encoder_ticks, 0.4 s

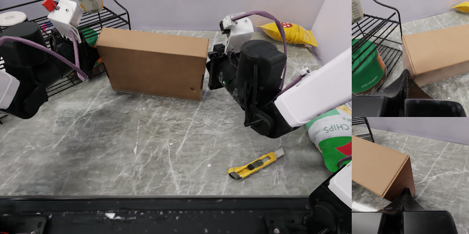R joints 32 88 22 62 15 -1, 358 -123 141, 95 31 -6, 31 -95 4, 0. L joints -18 90 26 62 9 1, 393 154 151, 89 -45 -3, -45 -89 -2, 0. Camera -148 -18 495, 68 -4 -73, -2 -100 3
2417,3054,2304,2749,2220,2039,0,1846,3073,2347,2749,2152,2059,0

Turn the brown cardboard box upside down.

2499,2935,2206,2647,2216,2135,0,1826,2939,2228,2630,2232,2020,0
